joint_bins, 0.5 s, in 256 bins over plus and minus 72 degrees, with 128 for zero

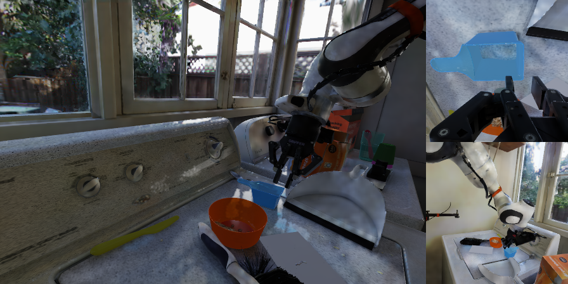R joints -5 29 21 -105 22 135 -108, 620 242 82, -4 44 -90, -97 -24 -8, 28. Camera 345 668 300, 78 -57 -26, -58 -81 7

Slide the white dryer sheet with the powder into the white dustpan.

153 121 115 121 106 132 187 82
